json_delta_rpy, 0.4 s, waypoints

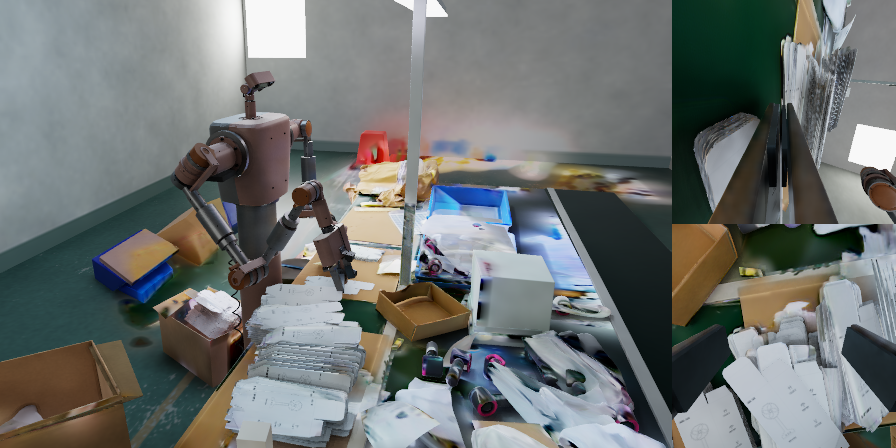R 505 -386 230, 34 -2 -94, -7 -100 -1, 78. L 403 -132 61, 28 -86 -42, 13 -40 91, 2. Camera 944 -1676 907, -32 88 -34, 94 34 0

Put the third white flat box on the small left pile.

{"right": {"position": {"x": 0.1, "y": 0.0, "z": 0.1}, "rotation": {"roll": 0.0, "pitch": 0.0, "yaw": -0.1}}, "left": {"position": {"x": -0.7, "y": 39.8, "z": 45.5}, "rotation": {"roll": 0.1, "pitch": -0.1, "yaw": -0.5}, "grip": 0.00}}
